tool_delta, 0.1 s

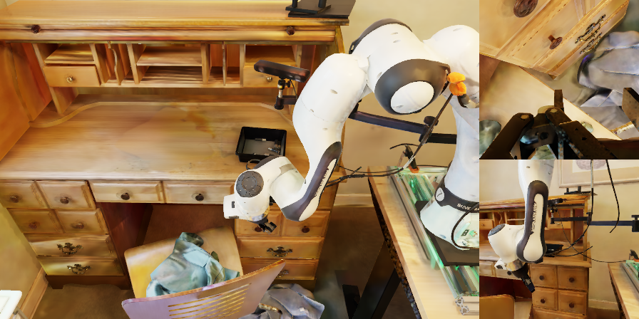R 61 881 739, 9 91 40, 74 21 -64, 57. Camera 788, 0 63 77, 100 0 0

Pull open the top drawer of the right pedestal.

R531515503503503487501
